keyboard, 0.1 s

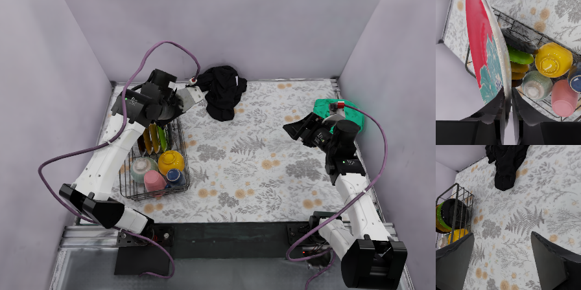R 239 727 491, -43 28 86, 74 66 15, 71. L -184 646 493, 11 79 60, 52 47 -71, 6. Camera 960, -2 86 51, 100 3 0

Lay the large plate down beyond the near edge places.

R> a1 f1 w1 k1 j1 x1 L> d12 f2 w1 i1 e2 j1 x6
